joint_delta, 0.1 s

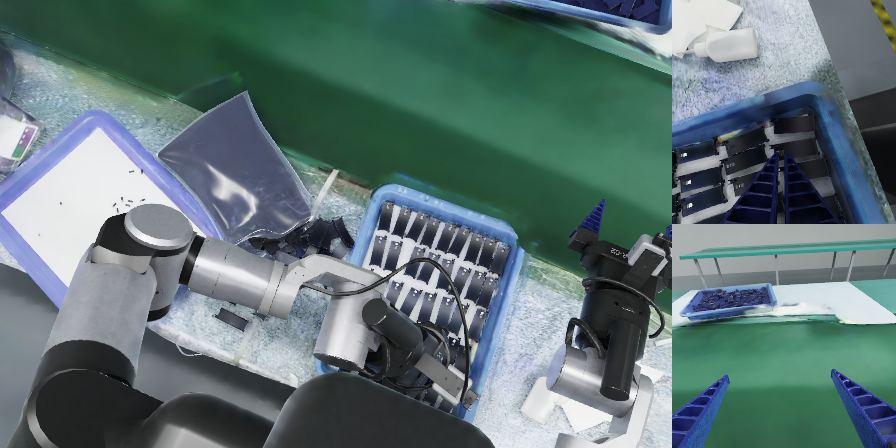R joints -8 -14 -2 -90 -12 15 -87, 543 -301 137, 97 -1 -24, -1 -100 -1, 103. L joints -51 28 -78 -100 52 45 113, 215 -119 40, -7 -60 -79, -97 24 -10, 8. Camera 135 22 1155, 22 9 -97, 38 -93 0

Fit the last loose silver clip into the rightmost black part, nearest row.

L498490503503496502496495
